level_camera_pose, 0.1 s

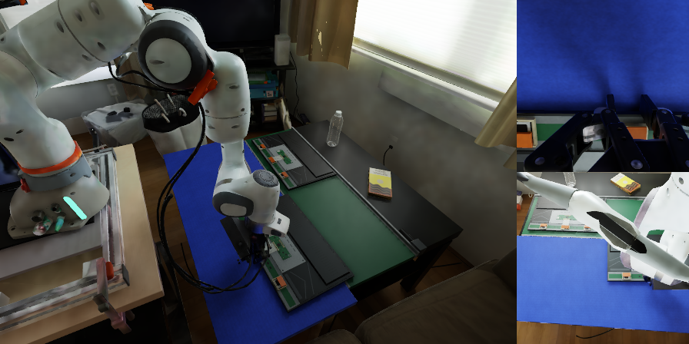R -16 818 506, -11 99 -6, -45 0 89, 34. Camera 856, 0 66 75, 100 0 0
R496704376489599494455500589034

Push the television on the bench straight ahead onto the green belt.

R505705382497600498454501589034
